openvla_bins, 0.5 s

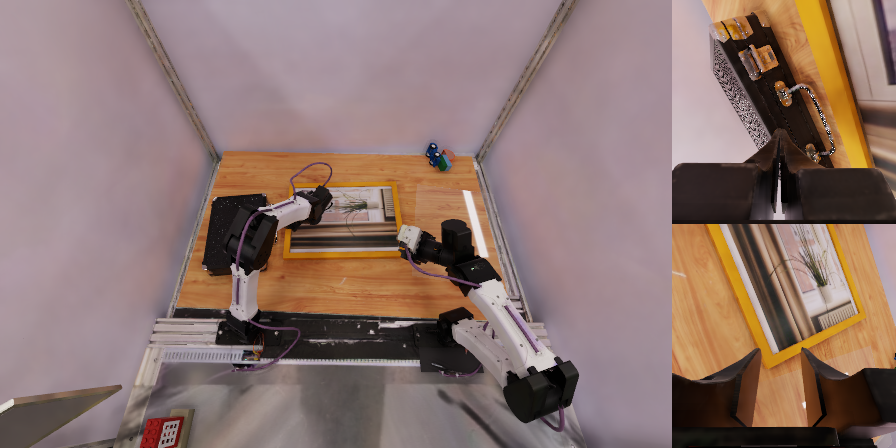R 204 59 875, -67 -21 71, 36 -93 6, 42. L -211 -15 1048, -64 -7 77, 48 75 46, 0. Camera 959, -2 -51 -86

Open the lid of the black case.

128 130 128 126 127 127 119 116 138 143 132 118 124 0
